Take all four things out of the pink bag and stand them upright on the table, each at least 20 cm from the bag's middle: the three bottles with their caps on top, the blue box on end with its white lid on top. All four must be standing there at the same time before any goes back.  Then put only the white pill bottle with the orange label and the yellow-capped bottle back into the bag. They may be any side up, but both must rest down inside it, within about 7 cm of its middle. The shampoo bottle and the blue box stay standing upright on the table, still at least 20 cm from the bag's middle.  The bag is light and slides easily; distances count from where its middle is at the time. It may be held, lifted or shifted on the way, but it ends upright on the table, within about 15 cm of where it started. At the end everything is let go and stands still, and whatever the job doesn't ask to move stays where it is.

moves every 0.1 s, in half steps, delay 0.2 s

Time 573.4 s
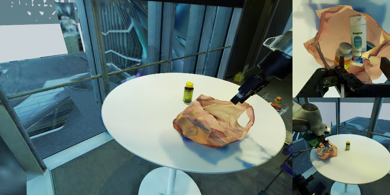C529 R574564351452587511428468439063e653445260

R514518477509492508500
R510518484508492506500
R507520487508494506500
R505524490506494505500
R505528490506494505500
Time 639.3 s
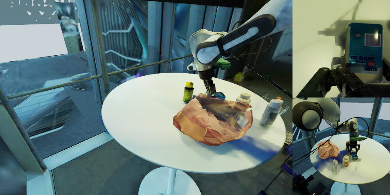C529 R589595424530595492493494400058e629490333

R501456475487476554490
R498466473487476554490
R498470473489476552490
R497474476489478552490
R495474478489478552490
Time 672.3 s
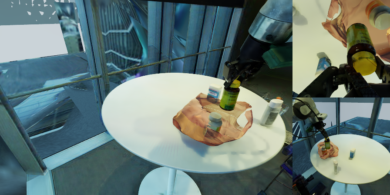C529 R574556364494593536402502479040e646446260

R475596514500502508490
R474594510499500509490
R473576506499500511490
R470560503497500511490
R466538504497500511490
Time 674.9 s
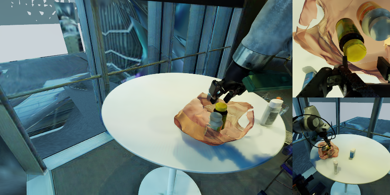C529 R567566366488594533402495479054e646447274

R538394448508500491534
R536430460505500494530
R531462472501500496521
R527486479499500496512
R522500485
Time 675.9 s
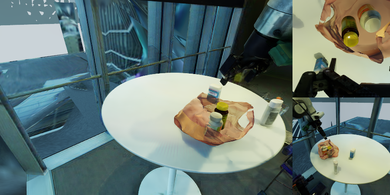C529 R572549358491593536402499479087e647447250

R503498497
hold
hold
hold
hold
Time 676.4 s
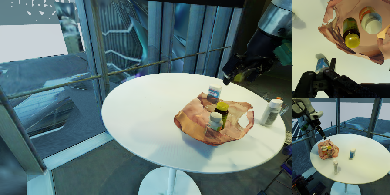C529 R573548357492593537402500479087e647448248

hold
hold
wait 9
R497498503
R497498503
R497498503
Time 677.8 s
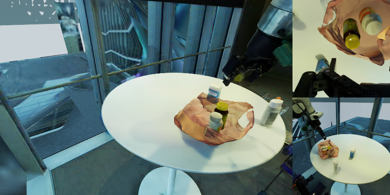C529 R573549357492593536402500479087e647448248

R499498503
hold
hold
hold
hold
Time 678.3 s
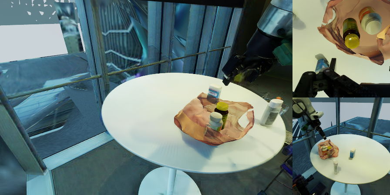C529 R572549358492593536402500479087e647448248

hold
hold
hold
hold
hold
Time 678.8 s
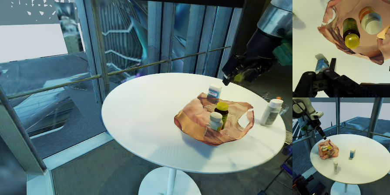C529 R572549358492593536402500479087e647448248

done
